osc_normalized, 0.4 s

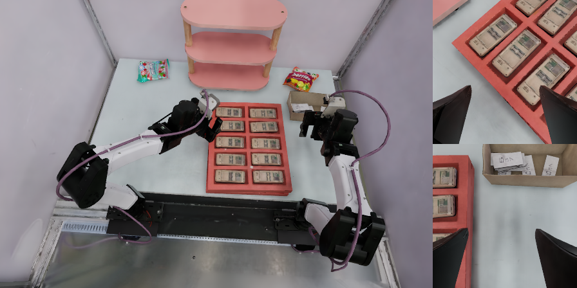R 317 -338 170, 86 1 -52, 1 -100 0, 86. L 313 49 162, 68 -58 -45, -66 -75 -2, 86. Camera -199 10 946, 47 1 -88, 6 -100 2

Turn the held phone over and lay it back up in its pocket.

[0.000, 0.000, 0.000, 0.000, 0.000, 0.000, -0.98, 0.020, 0.363, 0.034, 0.008, 0.030, 0.364, -0.99]
